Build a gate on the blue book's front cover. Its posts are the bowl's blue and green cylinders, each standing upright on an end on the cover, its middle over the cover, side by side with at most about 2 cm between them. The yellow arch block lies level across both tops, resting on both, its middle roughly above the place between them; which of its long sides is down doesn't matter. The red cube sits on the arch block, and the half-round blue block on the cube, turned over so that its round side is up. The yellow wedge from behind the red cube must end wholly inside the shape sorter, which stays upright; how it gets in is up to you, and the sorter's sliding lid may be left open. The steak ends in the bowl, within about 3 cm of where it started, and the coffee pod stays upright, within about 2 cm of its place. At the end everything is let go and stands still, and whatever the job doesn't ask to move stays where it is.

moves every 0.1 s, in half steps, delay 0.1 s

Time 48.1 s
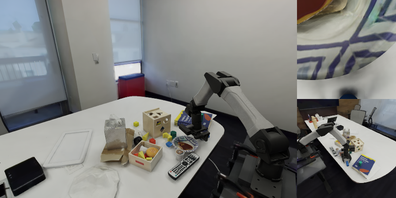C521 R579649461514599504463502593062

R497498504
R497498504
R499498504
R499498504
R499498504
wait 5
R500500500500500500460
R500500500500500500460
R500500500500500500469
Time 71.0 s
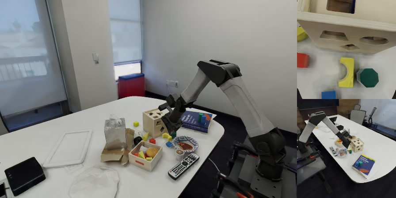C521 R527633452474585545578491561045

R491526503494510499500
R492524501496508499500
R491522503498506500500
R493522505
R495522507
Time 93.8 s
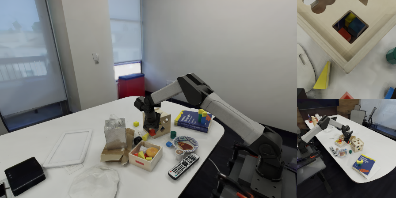C521 R497629453512583555598501479037

R596384509506508503490
R609380515507508505490
R601396513507508505490
R588418505506506503490
R577440498
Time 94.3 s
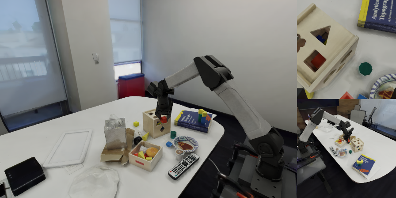C521 R517610456514581556596503471037

R580460494500502498490
R581466496498502498490
R581466502498504498490
R581464512500504500490
R578462518502504500490
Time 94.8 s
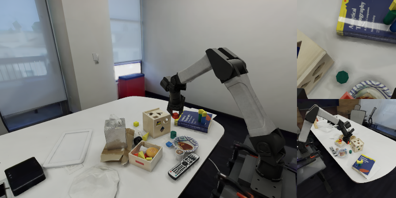C521 R534606457518582554594501467037

R574464519502502500490
R574474521498502498490
R573484523496502497490
R575492526494502497490
R548490517
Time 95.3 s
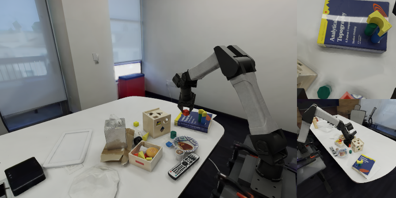C521 R551604463522583551592499462037

R544484527500500500490
R546480541502502500490
R553480551502502500490
R543490539
R545496535498502498490
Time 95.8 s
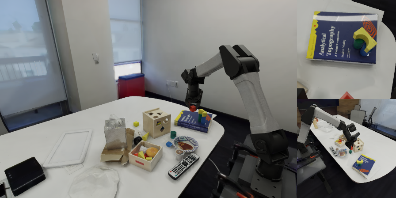C521 R563601471524583551591500458037

R547496539496502499490
R549492550500502500490
R540490541
R539494534500502500490
R532500529
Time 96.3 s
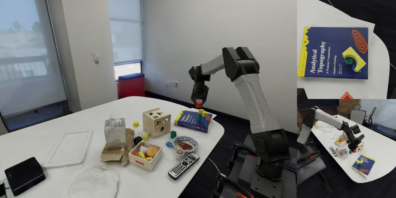C521 R573599479526582551589500454037

R526504528498500500490
R523504524
R521502519
R516502517498500500490
R512502514
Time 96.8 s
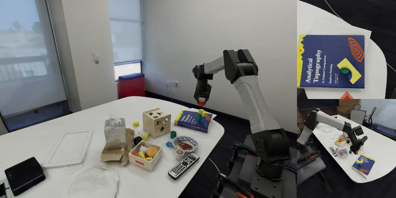C521 R579598484526582550589500454037

R510504514
R510506512
R512506512498502500490
R511504510
R507504507
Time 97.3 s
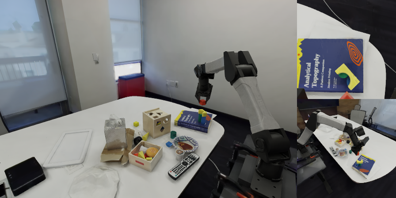C521 R582598487526582550588500453037

R503504505
R500506502
R500506502
R500508500
R500506500
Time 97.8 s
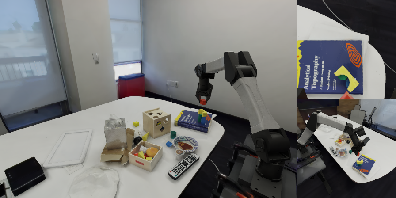C521 R582598488527582550588500452037

R500506500
hold
hold
hold
hold
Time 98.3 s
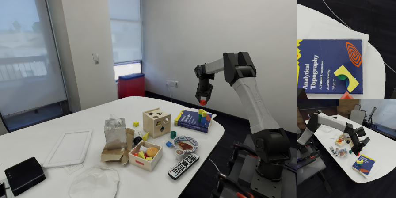C521 R582599488527583549588500453037

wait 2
R510512516
R521522534
R530536543
R532542539
R522532526
R510528514
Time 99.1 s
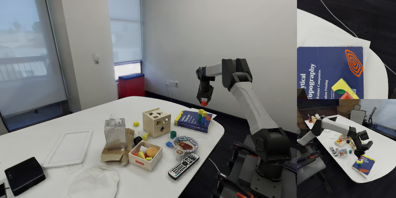C521 R587604495527583549588500452037

R501524506
R499524506500498500490
R500526500
R501532496
R500530500
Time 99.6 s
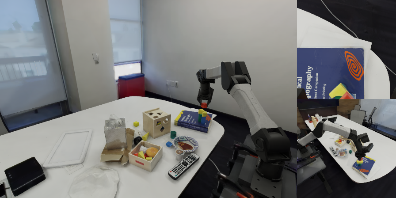C521 R588608496527583549588499452037

R500526500
R500524498
R501528496
R501532496498500500490
R501530496
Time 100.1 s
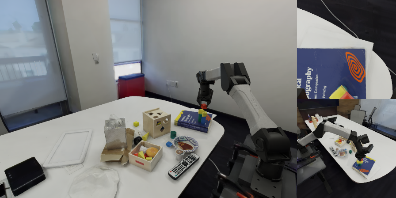C521 R588610498527582550588500453037

R500526490
R500526486
R500526486
R502526486
R500526486
R502522488
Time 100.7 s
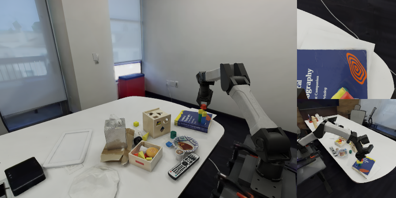C521 R588612498527582551588500453037

R501512494
R500504498
hold
hold
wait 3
R500500500500500500538
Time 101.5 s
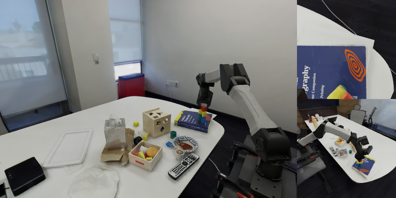C521 R588614497527583549588499453037

R500500500502500500538
R500500500500500500528
R501498496498500500507
R500492500
R499490504
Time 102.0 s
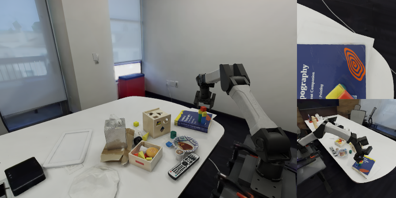C521 R588615496527583548588499453075

R491450495506500501500
R480410483510500500500
R461388466510486500500
R445366463514474498500
R430388467512460498500
R424428468505452497500
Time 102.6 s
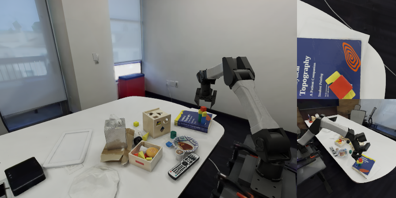C521 R586605490525583550591498458075

R429468461497448493488
R436488456493446493488
R438486454493446493500
R437470460497446493500
R434458466501444494500
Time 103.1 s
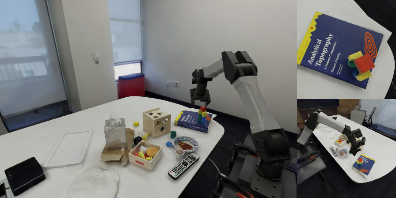C521 R575606481513586549599493487063

R434458468501444496500
R435468464499444496500
R435478460497444495500
R436486456497444495500
R436490456497444495500
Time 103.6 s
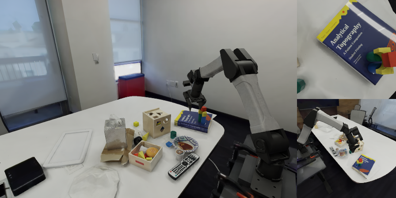C521 R565606473500589546597490520062

R438490456497444495500
R437490460496444497500
R437490460496446497500
R438492458496446497500
R440496454496446497500
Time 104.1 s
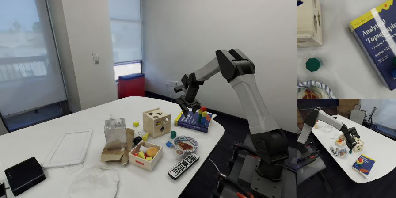C521 R555611465489592537585489552062

R440500452494444497500
R442502453494444497500
R440504456496444497500
R440510454494446497500
R442514453494446497500
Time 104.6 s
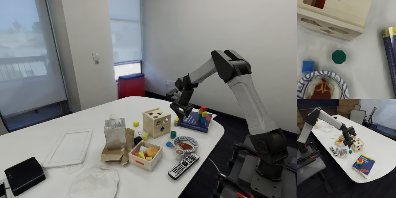C521 R545614457481594527563491577062

R442520453493446495500
R445526451493446495500
R443534451491446495500
R442538453491446495500
R449544464492456497500
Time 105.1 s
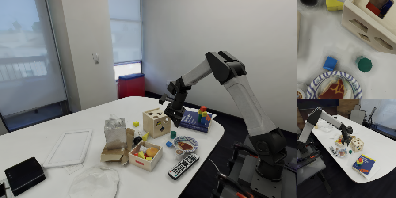C521 R535617448477596515534494594062

R456542481498466500500
R465534493500476502500
R468526499502482502500
R471518502502488502500
R471514504504492503500
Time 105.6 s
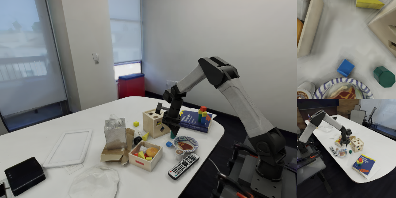C521 R531626443478597505518498598062

R472510508506494503500
R474510508506496503500
R479514507
R481516505
R481514503
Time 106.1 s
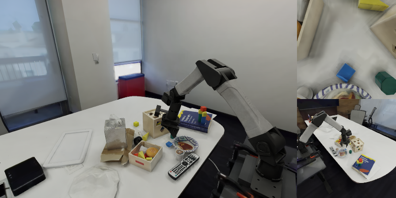C521 R529630444477597506516498599062

R481508503
R484504502
R481500503
R481498503
R483498504
R483498504
R485498504
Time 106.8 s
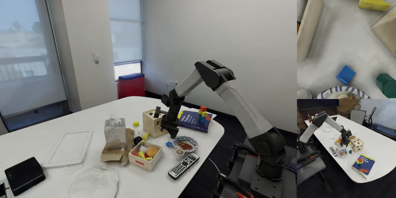C521 R529631444477597506515498599062

R489498504
R495498503
hold
hold
hold
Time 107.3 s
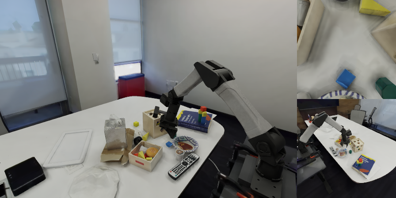C521 R527631444476597507514497599062

R498512502
R494524501
R490532498
R491534495496500499500
R490530497
R492526501
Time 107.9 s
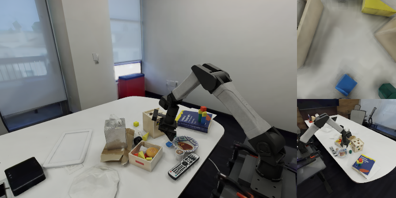C521 R525636444476597506513497599062

R492522501
R492522501500502500500
R492524499
R492524499
R496516497
